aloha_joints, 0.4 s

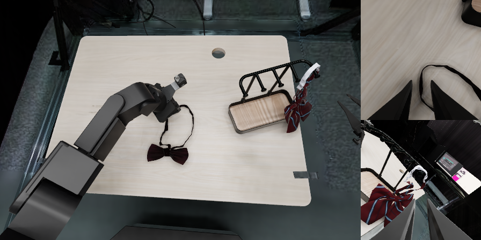R joints -35 61 49 -68 -22 15 -33, 539 -405 172, 82 57 -6, 48 -62 62, 20. L joints 45 -7 -38 53 30 -29 -58, 578 22 29, 30 -41 -86, -80 -60 0, 33. Camera 268 -65 666, 38 9 -92, 8 -99 -7
[0.789, -0.123, -0.668, 0.930, 0.527, -0.507, -1.018, 0.33, -0.602, 1.067, 0.851, -1.184, -0.379, 0.259, -0.578, 0.20]

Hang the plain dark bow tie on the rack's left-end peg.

[0.778, -0.118, -0.685, 0.892, 0.503, -0.511, -0.977, 0.34, -0.602, 1.067, 0.851, -1.184, -0.379, 0.259, -0.578, 0.21]
